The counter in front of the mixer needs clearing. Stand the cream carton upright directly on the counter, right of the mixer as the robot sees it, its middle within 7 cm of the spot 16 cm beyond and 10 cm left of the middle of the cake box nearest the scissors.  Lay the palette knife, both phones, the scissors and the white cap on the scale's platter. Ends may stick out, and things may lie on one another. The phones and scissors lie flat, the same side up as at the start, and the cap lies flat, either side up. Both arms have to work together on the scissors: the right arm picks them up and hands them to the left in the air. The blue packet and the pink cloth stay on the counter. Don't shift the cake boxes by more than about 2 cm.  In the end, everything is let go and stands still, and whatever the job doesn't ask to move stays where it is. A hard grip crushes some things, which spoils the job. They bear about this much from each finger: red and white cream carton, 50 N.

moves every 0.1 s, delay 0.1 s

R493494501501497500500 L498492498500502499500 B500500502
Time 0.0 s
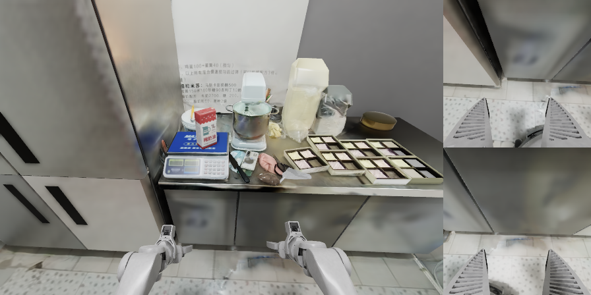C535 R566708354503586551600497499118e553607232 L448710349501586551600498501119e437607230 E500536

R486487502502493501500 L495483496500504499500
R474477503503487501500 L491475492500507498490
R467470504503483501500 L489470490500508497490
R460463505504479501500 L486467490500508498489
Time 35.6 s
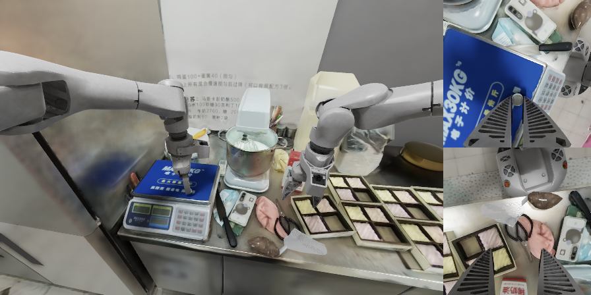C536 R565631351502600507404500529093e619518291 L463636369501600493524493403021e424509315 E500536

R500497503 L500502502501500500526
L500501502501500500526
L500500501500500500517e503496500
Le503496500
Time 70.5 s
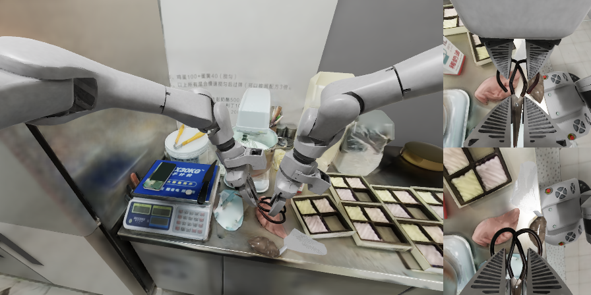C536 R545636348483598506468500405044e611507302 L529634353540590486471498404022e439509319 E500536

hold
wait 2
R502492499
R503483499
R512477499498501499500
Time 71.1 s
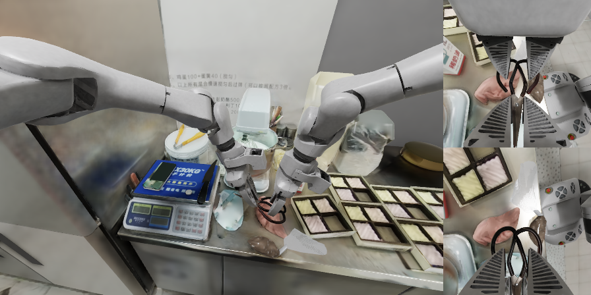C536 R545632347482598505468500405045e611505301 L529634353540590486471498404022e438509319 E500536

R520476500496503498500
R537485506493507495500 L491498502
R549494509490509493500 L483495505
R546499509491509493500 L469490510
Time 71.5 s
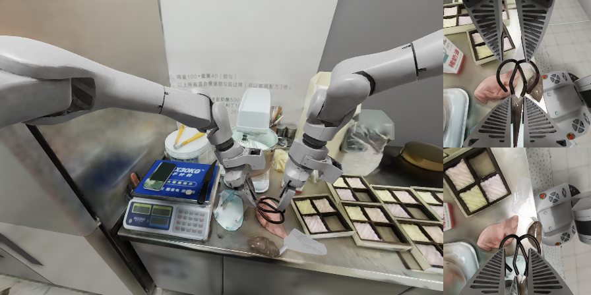C536 R558626349488599496459492409045e610502300 L524633353540590485471497404022e434508318 E500536

R536500507493507494500 L459486513
R525502503495505496500 L449485518501493500490
R518502501496503497500 L444486521501487499490
R512502498497502498500 L448490521501479499490e450500478
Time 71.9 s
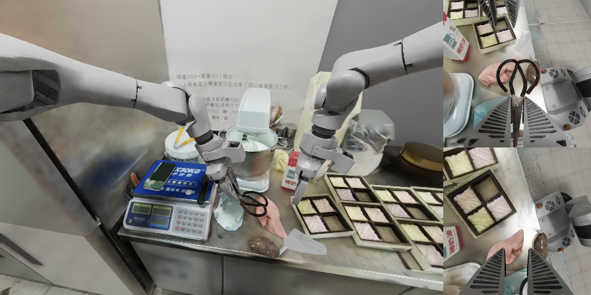C536 R566626351492599491454488412045e608502302 L507629358541591488478497402022e423506314 E500536

R509502499 L455494520501474499490e452504477
R506503498 L461500514500473499490
R505502498 L466503513500473499490
R504502498 L471502513500474499490
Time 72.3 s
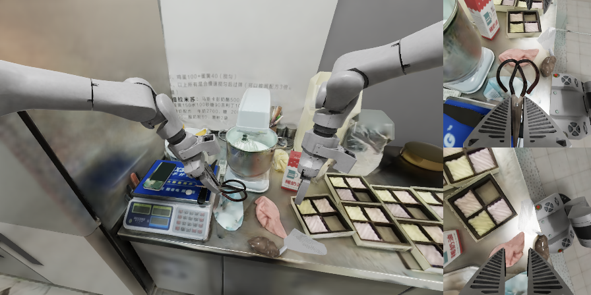C536 R567626351492599490453488413045e608502302 L492627365544590505515499401022e408507305 E500536

R504502498 L471502512500474499490
R504502498 L472503511500474499490
R504502498 L471504511500474499490
R502501498 L471504510500474499490e481515485
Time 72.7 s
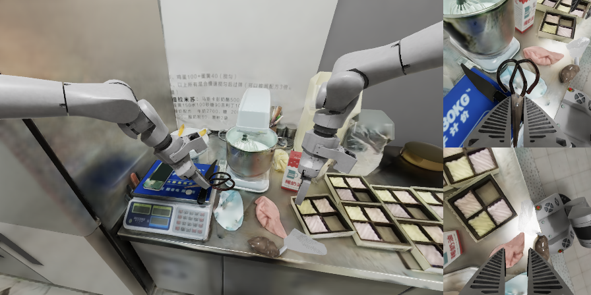C536 R568626351493599490453488413045e608502302 L481627370540589524554498416022e399510298 E500536

R502501499 L472504511500473500490e483515486
L471508508499473500490
L471507508499474499490
L473503512500475498490
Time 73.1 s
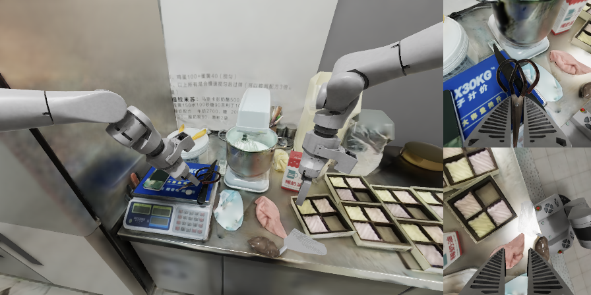C536 R568626351493599490453488413045e608502302 L472629373530589534578497438022e394514294 E500536

L473503514501476499490
L476505513501480499490
L480507511500484499490
L482511511500488499490
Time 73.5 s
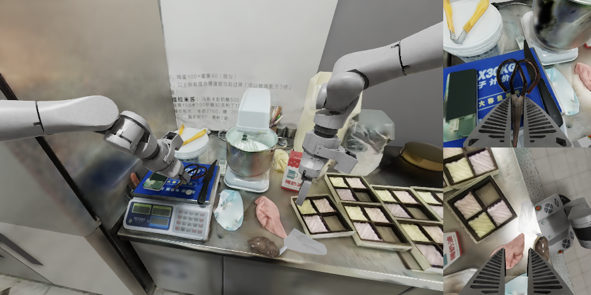C536 R568626351493599490453488413045e608502302 L462631378520588542593496464022e392516292 E500536

L483515512501491500490
L485518510500495500490
L487519510
L493515507
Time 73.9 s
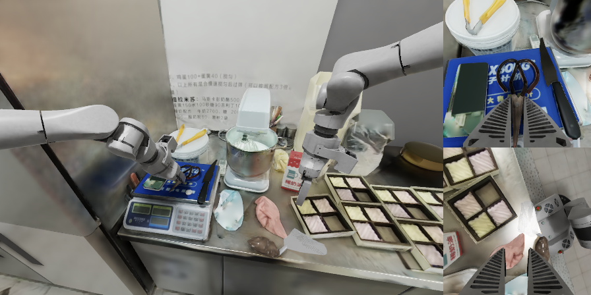C536 R568626351493599490453488413045e608502302 L457637381518588543595496469022e392518293 E500536

L497512504
L499508503e499508500
L499506501e499507500
L497507498500500501519
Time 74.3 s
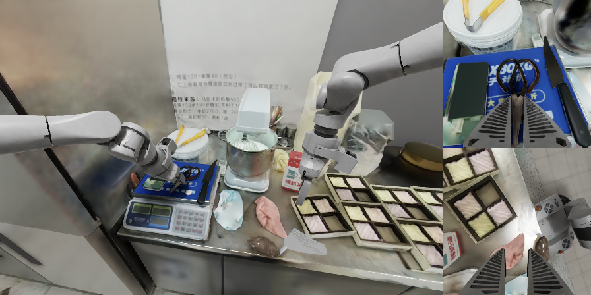C536 R568626351493599490453488413045e608502302 L457639382518588543595496469022e393520294 E500536

L497504500500500501519
L497502500500500500518
L498501501500500500505
L498501501
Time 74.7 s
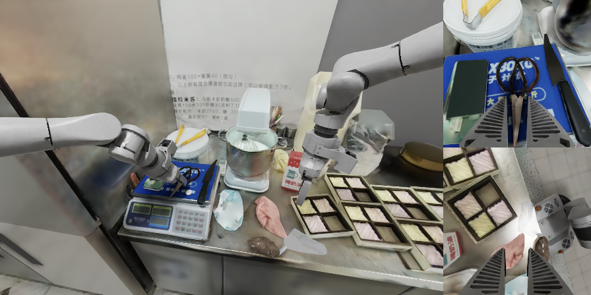C536 R568626351493599490453488413045e608502302 L457640382518588543595496469039e393521294 E500536

L498501501
L498501501
hold
hold
hold
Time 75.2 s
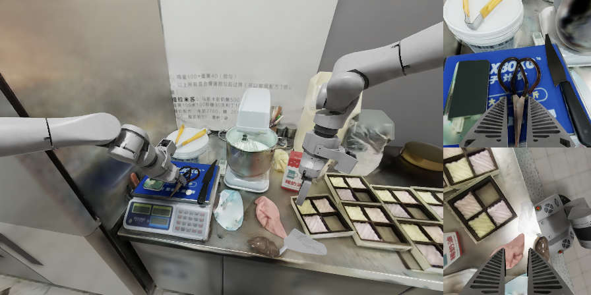C536 R568626351493599490453488413045e608502302 L456640382518588543595496469039e392521293 E500536

hold
L499493496
L498486493
L494473486500501500509
L490465481500502501509
L486461476499504501524
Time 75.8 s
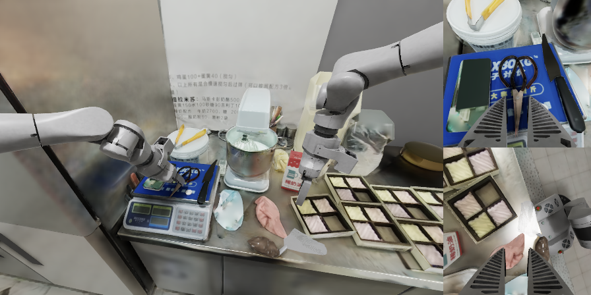C536 R568626351493599490453488413045e608502302 L454633376518589542594497467046e389518288 E500536

L483462473499506502521
L485469477499505501522
L490475482499503501512
L494483489499502500510
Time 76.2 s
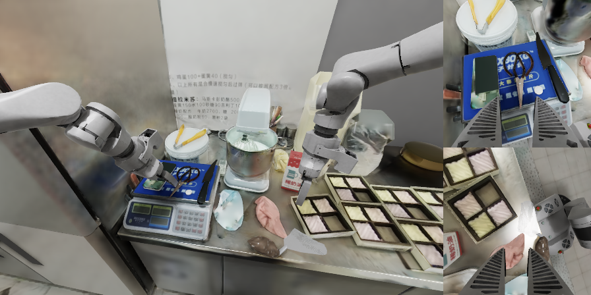C536 R568626351493599490453488413045e608502302 L448621366518591538592498461075e384514278 E500536

L496488494500502500506
L498493497500501500505
L499494499
L500496500
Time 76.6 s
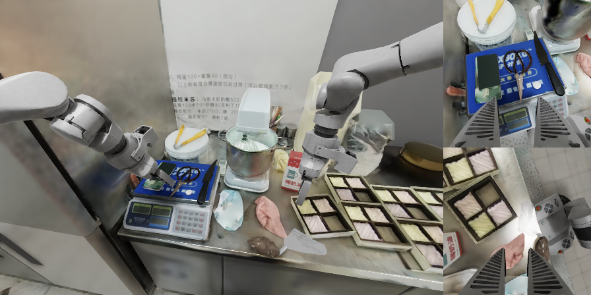C536 R568626351493599490453488413045e608502302 L447619364519591538591498459079e383513275 E500536

L500497500
L501498500
L501498500
L501498501
L501497501
L501498501
hold
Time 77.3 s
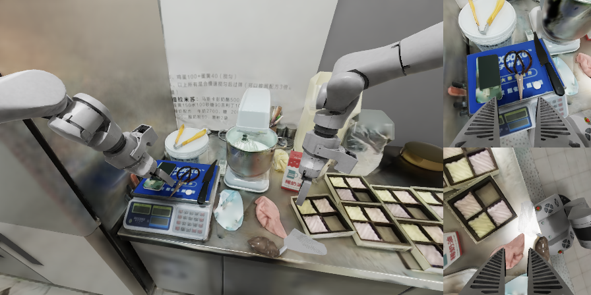C536 R568626351493599490453488413045e608502302 L447618364519591538591498459079e383513275 E500536

hold
hold
hold
hold
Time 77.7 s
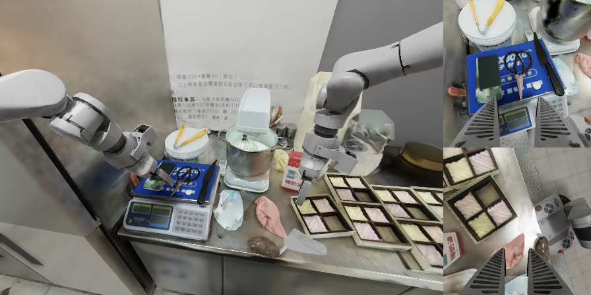C536 R568626351493599490453488413045e608502302 L447618364519591538591498459079e383513275 E500536

hold
hold
hold
hold
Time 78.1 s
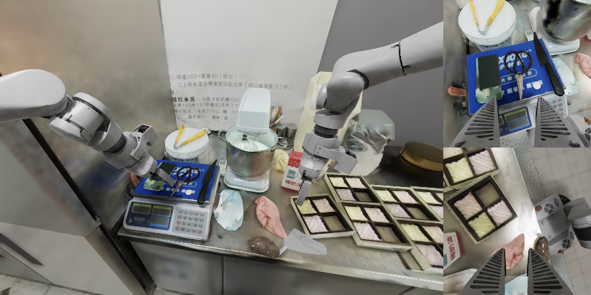C536 R568626351493599490453488413045e608502302 L447618364519591538591498459079e383513275 E500536

hold
hold
hold
hold
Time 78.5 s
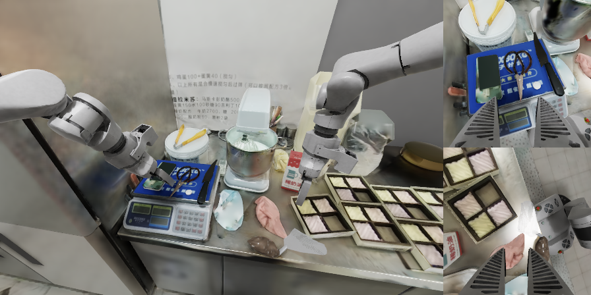C536 R568626351493599490453488413045e608502302 L447618364519591538591498459079e383513275 E500536

done
